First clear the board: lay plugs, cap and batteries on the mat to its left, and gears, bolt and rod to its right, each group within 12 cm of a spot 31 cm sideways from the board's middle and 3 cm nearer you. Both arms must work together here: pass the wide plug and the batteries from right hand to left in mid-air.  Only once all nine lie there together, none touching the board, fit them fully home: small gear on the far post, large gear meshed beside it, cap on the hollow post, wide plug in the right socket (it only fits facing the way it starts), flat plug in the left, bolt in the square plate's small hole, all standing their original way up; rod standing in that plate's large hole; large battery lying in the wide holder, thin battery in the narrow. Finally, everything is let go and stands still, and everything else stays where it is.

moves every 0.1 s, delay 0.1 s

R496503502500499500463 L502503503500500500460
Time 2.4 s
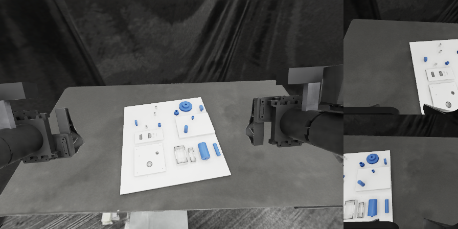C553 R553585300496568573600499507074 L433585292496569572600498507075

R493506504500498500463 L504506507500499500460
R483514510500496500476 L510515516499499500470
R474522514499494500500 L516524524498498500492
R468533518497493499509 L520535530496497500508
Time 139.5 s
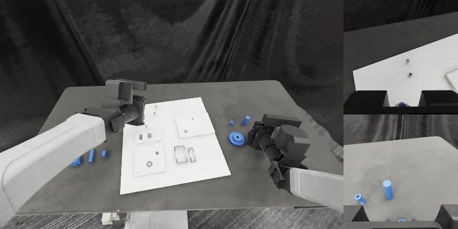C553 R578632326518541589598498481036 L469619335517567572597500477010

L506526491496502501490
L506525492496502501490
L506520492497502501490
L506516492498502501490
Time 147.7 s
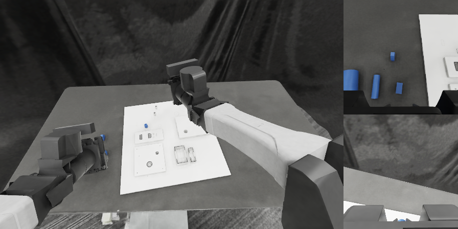C553 R496605357468535588594498535012 L437625297488572568599500517037

R454532510494491498490 L501500502
R452538507493490497490 L501501500
R456544503493490497490 L501502499
R462547501493491496490 L501502498
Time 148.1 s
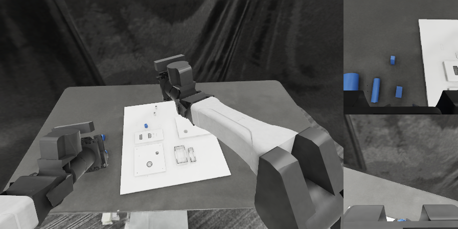C553 R484604362462533586591499541012 L437624298488571569598500517037

R472551498493493496490 L501502498
R478550497493495496490 L501502498
R482547497494496496490 L501501499
R482543497495496497490
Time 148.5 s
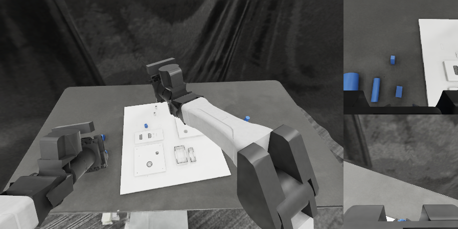C553 R479610364459536584590498545012 L437625297488571569598500517037

R484541496495496497490
R485540495496496498490
R487540495496497498490
R487540495497497498490
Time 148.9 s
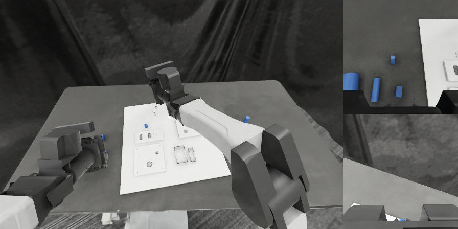C553 R478613364458537583589498545012 L437625297488571569598500517037

R487540495497497498490
R487538495497497498490
R487537495497497498490
R487535495497497499490
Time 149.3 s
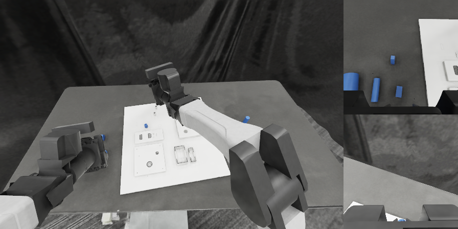C553 R479614363459538583589498545012 L437625297488571569598500517037

R487534495498497499490
R487534495498497499490
R489532494497498498490
R493524495497498498490
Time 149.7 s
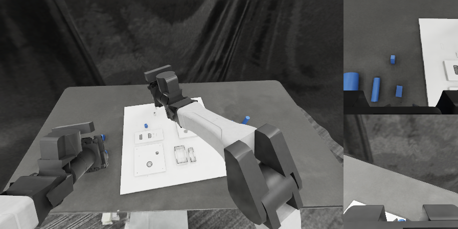C553 R476620363457539582588498547012 L437625297488571569598500517037

R498511498
R502499501
R504494503
R503494502
